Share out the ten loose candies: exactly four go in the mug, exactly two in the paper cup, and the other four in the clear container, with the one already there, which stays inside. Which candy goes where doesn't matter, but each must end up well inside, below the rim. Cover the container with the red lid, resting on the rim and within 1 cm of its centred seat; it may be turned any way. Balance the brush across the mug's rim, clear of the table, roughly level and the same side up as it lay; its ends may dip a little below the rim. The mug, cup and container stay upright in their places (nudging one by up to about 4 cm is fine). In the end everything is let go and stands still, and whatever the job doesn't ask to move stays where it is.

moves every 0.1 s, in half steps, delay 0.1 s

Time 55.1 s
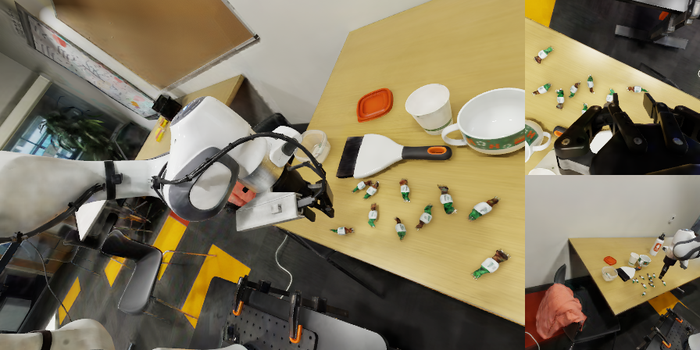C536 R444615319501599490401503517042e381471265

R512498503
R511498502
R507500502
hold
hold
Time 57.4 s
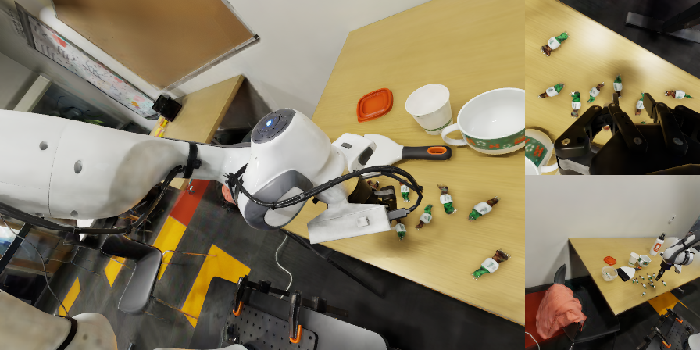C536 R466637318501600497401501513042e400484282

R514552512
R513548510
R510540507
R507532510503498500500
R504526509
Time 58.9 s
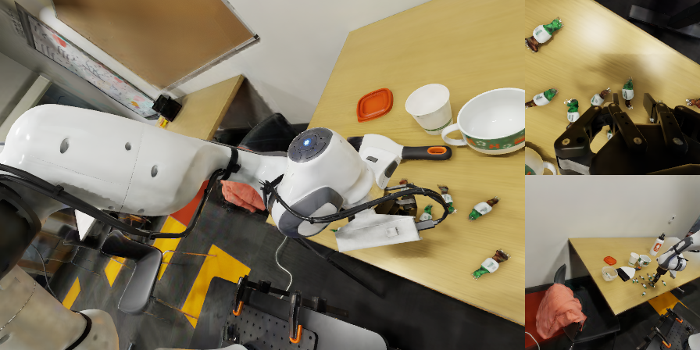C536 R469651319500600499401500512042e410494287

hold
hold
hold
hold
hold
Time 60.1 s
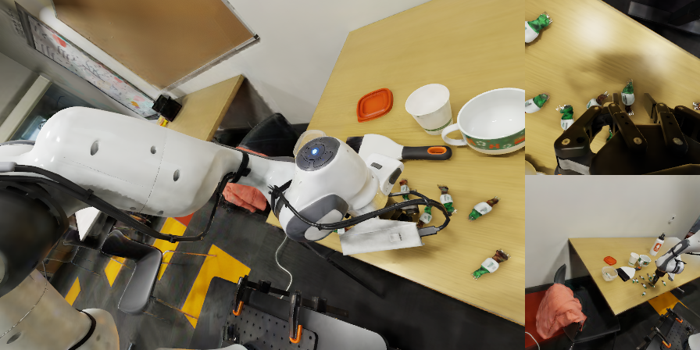C536 R469658319499600500401499514042e413499288

R505512504
R505504504
hold
hold
hold
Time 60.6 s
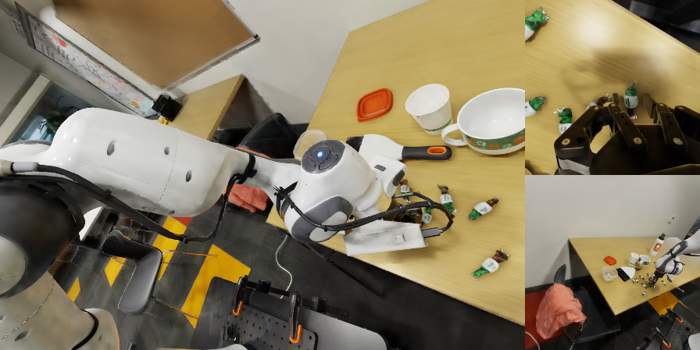C536 R469660319500600500401500514042e415501289

R500502500500502500460
R498502501500502500460
R498502501500502500460
R500500500500502500470
R500500500500502500479
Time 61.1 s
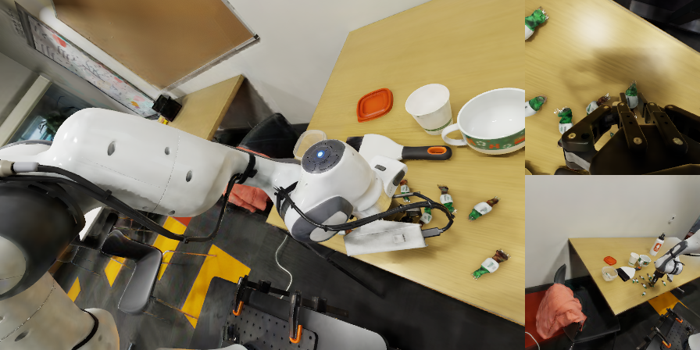C536 R469660320499600500401499514020e415501289

R500500500500502500482
R500500500500502500482
R500500500500500500482
hold
hold
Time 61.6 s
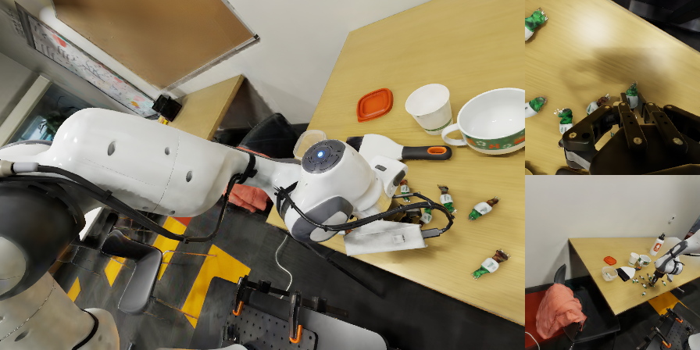C536 R469660320499600500401499515018e415501289

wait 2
R500484500
R500466500500502500490
R517430510500506497490
R532394516500510497490
R555374526502512499490
R570366533500514500490
R574386535498512501490
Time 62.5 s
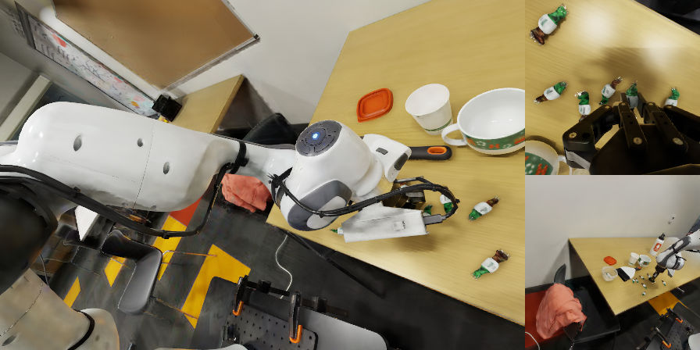C536 R477649324502600503402502520018e412497287

R570410533496510501490
R566434531494510502490
R542460516494506502490
R546470518493506500490
R556474521493506500490
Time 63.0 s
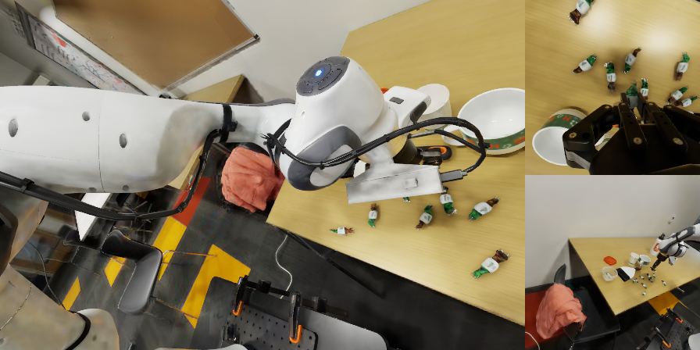C536 R490634332503600506404502528018e411494285

R569474528493508500490
R556482521491504502490
R560484523491504502490
R566486525491506502490
R579484531493508500490
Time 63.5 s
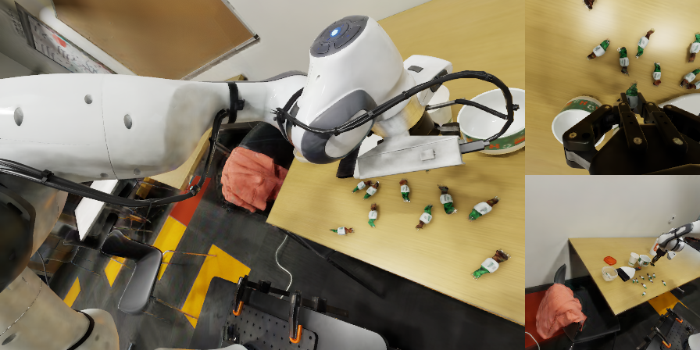C536 R500630337504600506405502532018e413497287

R561488521493506500490
R565494523493506500490
R572498526493506500490
R585498533493508500490
R566500525493504500490
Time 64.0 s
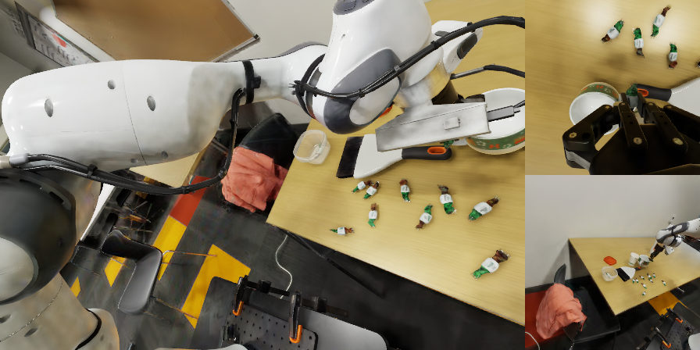C536 R512627344505600507407502537018e418505290

R569510525493506500490
R573518530493506500490
R582522536494508499490
R577546535494508499490
R569568531494508499490
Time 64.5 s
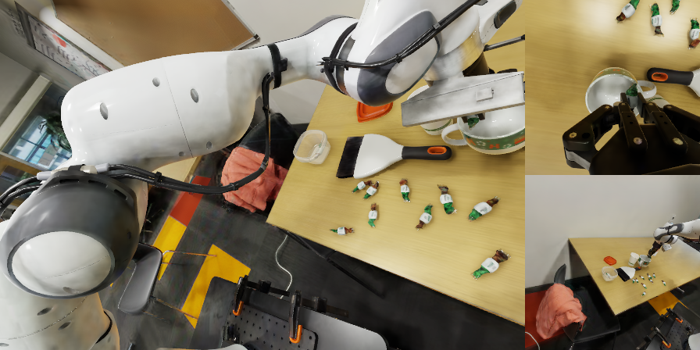C536 R525629349506600507409502542018e424518292

R551570524494506499490
R533572517494504499490
R518564514
R510554510
R504542509
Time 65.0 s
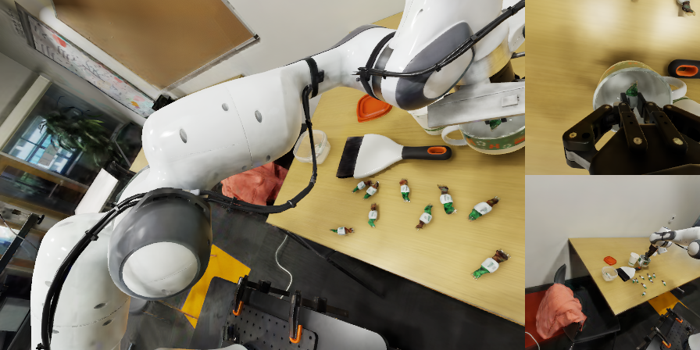C536 R532642352507600506411503546018e429536294

R503532508
R502522506
R501516504
R501514504
R499514506
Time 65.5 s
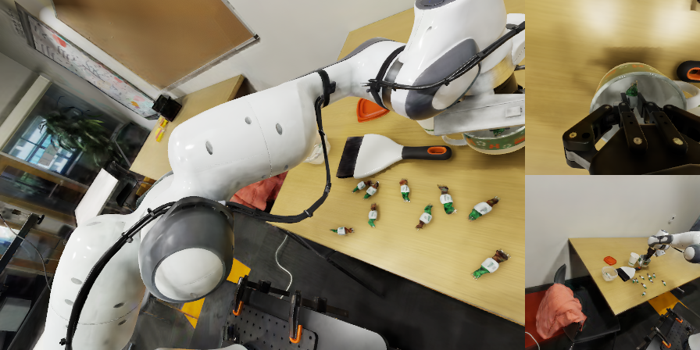C536 R533649352507600506411504546018e430542294

R496516505
R496516505
R496512505
R498504507
R498500507
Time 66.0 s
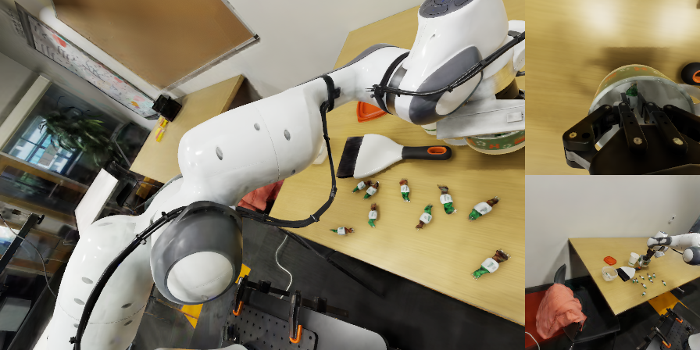C536 R533652352507600506411504546018e430546294

R496496505
R496496505
R495496504
R494496502
R496498501
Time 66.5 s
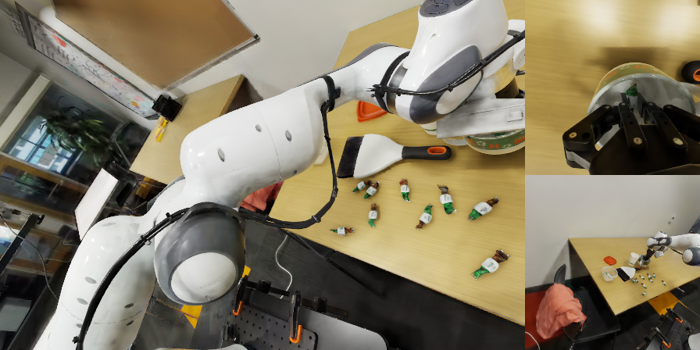C536 R533652353507600506411503546018e430547294

hold
hold
hold
hold
hold
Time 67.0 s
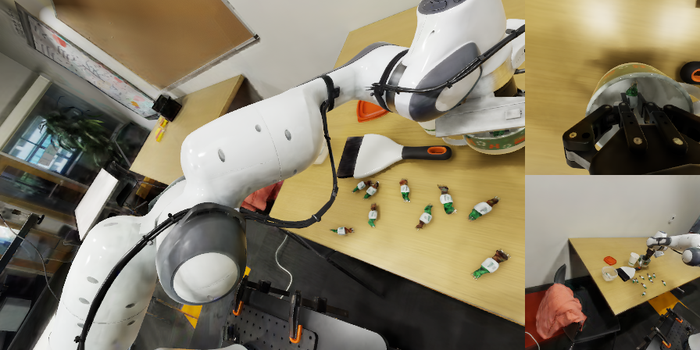C536 R532652353507600505411504546018e430547294

hold
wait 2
R500500497500500500514
R500500497500500500509
R500500497500500500509
hold
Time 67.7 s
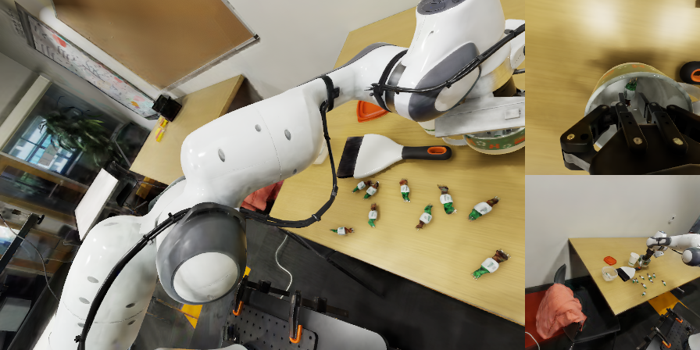C536 R532652353507600504411504545026e430547294

hold
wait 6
R500482500
R500464500
R500424500
R497390500
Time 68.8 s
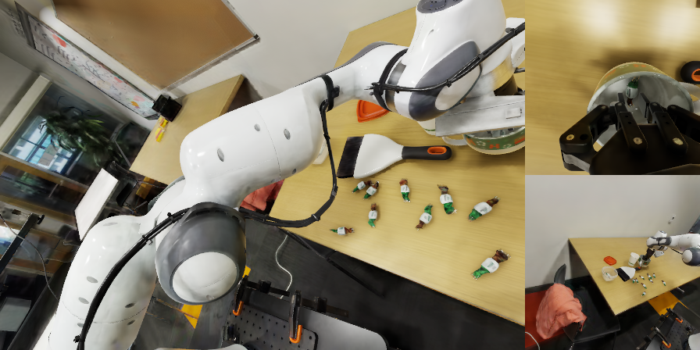C536 R533650353507600505411504546027e430545294

R470382483498504504500
R439388466498506507500
R411420449496508508505
R391450439496510508505
R385470437496510505500
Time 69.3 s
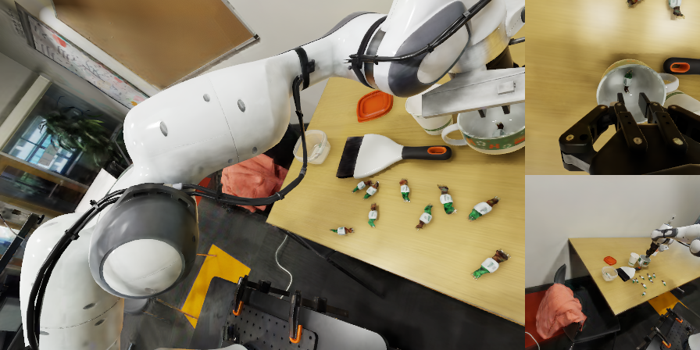C536 R531634351506600504412504548030e428529293

R404482450498508504500
R406488448500508503500
R406492448498510501500
R401494445500510500500
R420492457500508500500
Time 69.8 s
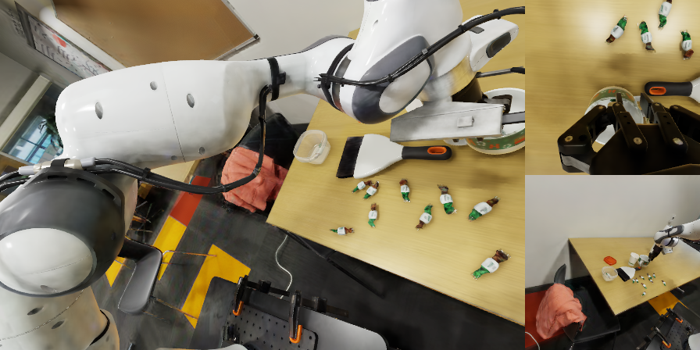C536 R516633342503600502415502552032e421512292

R417494457502508499505
R416498455503508500505
R408504452503510500500
R427500463503508500500
R426506465503508500500
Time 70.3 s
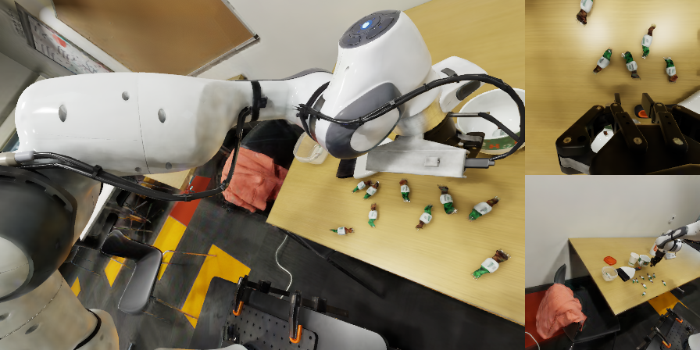C536 R503636333502600500417501556037e416503290

R425512467504510499500
R418520461504512499500
R434512472503510498500
R442516476503508498500
R452518483503508498500
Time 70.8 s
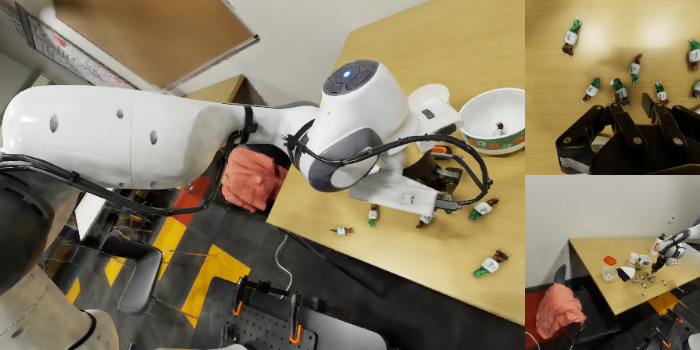C536 R492642325500600499420501560037e414499288

R459520486504508499500
R464520489504508499500
R472516493504508499500
R477512500505506496500
R485512506505506496505
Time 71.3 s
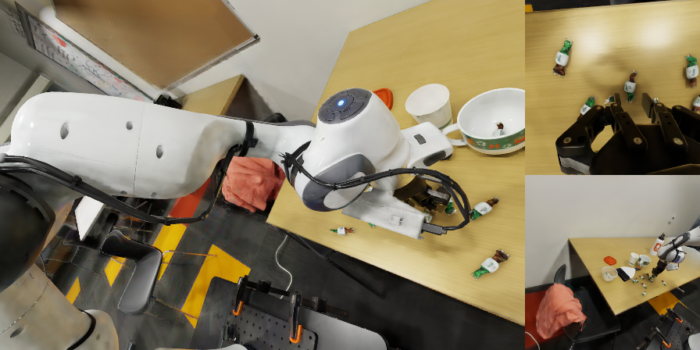C536 R486647321499600498422500562037e413498288

R488512511505504496505
R491514512506504498500
R494518512506504498500
R497520512505504496500
R498518511505504496500
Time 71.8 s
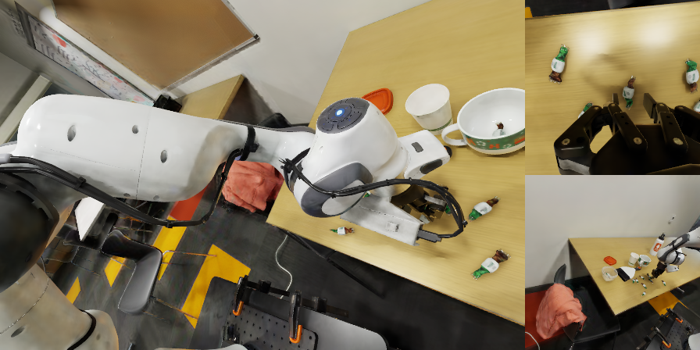C536 R483649320499600498423500563042e413499289

R500514513505504496500
R501508514506504498500
R499504516506504498500
R502502516506502498500
R502502516505502496500
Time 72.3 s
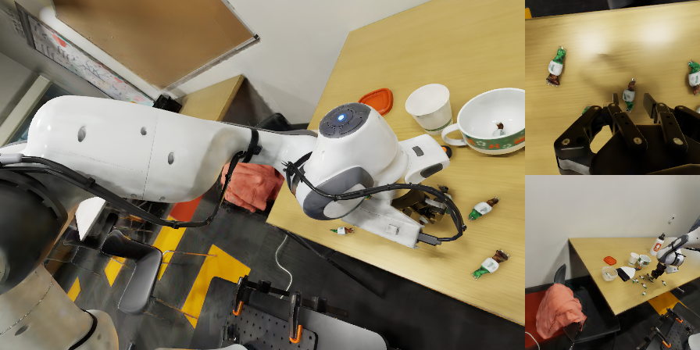C536 R483651320499600498423500564042e414500289

R501502512
R500502507
hold
hold
hold
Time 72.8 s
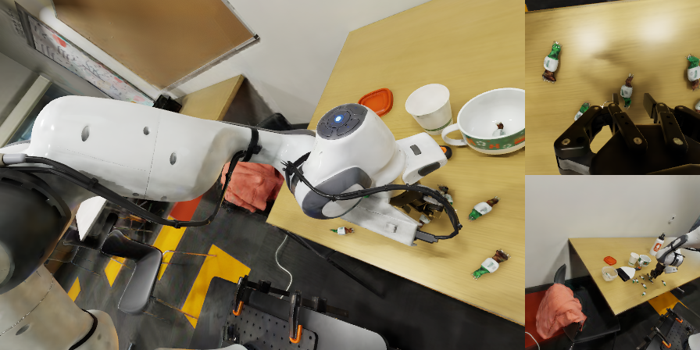C536 R483651322500600500424500565042e414500290

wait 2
R500512497
R502526499
R502542499
R503552498
R506548501
R509540506
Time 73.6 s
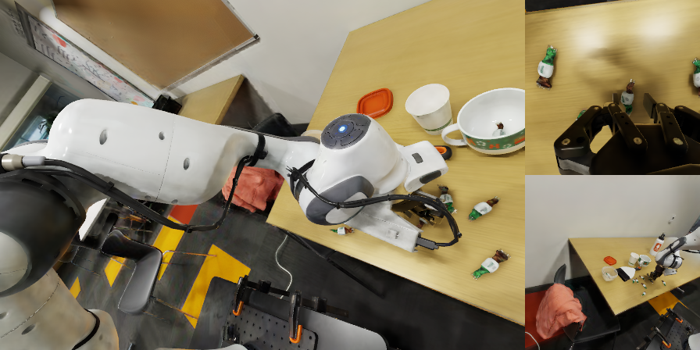C536 R482656321500600500424500565042e415502290

R513524508
R513512508
R513504508
R510500507
R509500506
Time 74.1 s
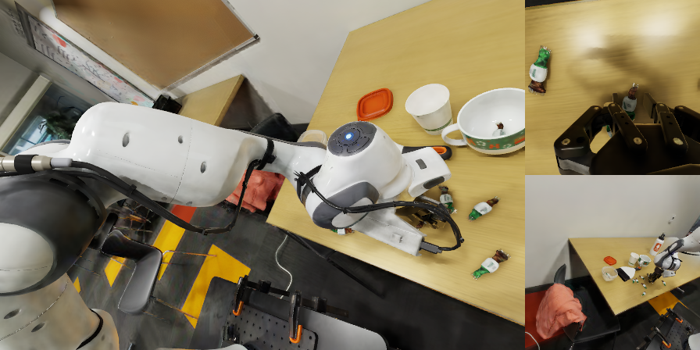C536 R482660321500600500424501565042e417506291

R509500506
R506502505501498502460
R504502502501498502460
R500504500500500503460
R499502498500500503470
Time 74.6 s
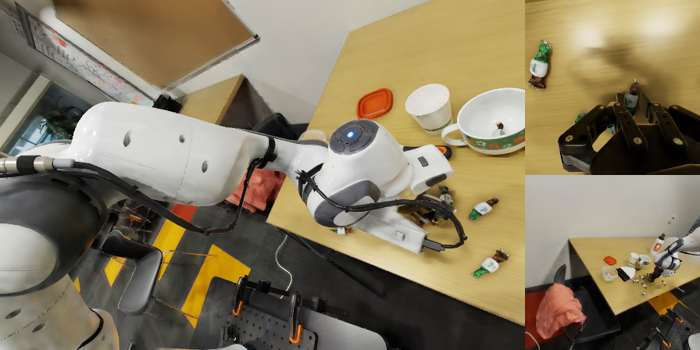C536 R484660322501600501424500565026e418506291

R497500500500500503479
R496500498500500503481
R496500498498500501481
R496500498498500501481
R496500498
